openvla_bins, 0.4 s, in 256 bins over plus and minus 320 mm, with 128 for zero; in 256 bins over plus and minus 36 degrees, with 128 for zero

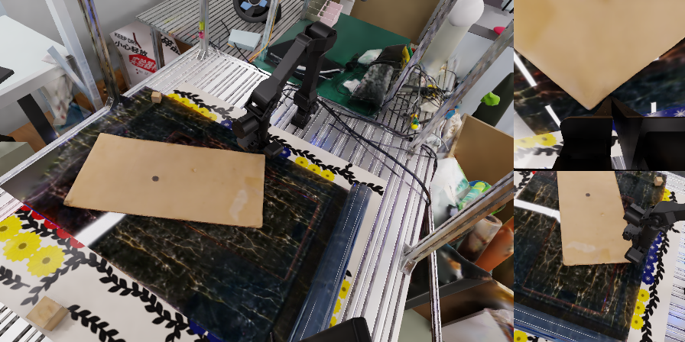R -4 -74 1038, -11 58 81, -70 -62 35, 0. Camera 797, 13 -59 -79

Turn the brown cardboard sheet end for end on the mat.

130 136 122 130 119 116 0
